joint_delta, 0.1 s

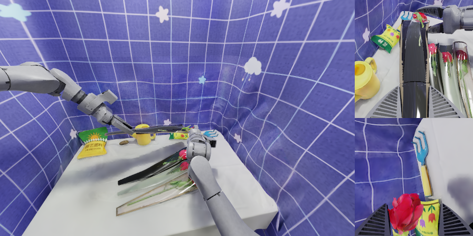R joints -42 6 -28 -99 80 34 -46, 698 -82 123, 90 -8 -43, -42 12 -90, 86. L joints -70 65 133 -80 -64 20 -62, 585 267 230, 19 -60 -78, -90 -42 10, 48. Base. Camera 43 26 619, 86 0 -51, 0 -100 0

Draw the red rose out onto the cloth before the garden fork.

R506500503512505500507501 L500500500500500500500457 B500500500
